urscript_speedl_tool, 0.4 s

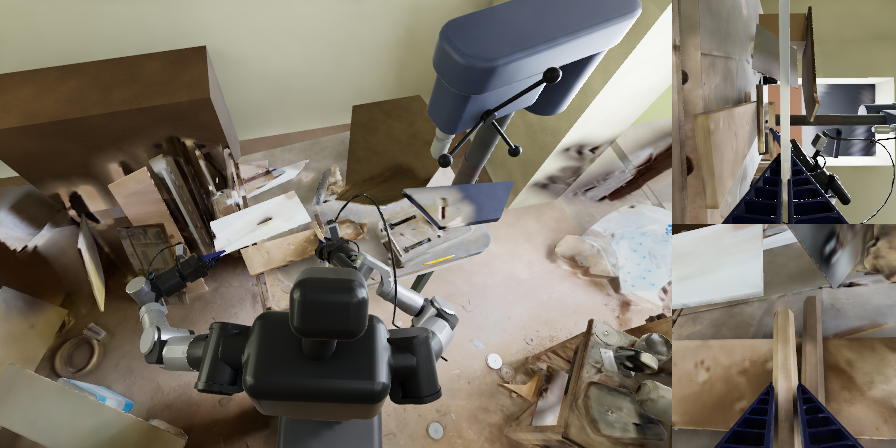R -51 1238 596, -45 54 71, 89 18 43, 19. L -397 1202 529, 80 0 60, 0 -100 1, 6. Camera 1315, 0 88 47, 100 0 0

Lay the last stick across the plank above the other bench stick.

speedl(in_tool([0.006, -0.136, 0.056, 0.02, 0.01, 0.07]), a=5) # right
rq_move(255) # right
speedl(in_tool([0.000, 0.000, 0.000, 0.00, 0.00, 0.00]), a=5) # left
rq_move(255) # left
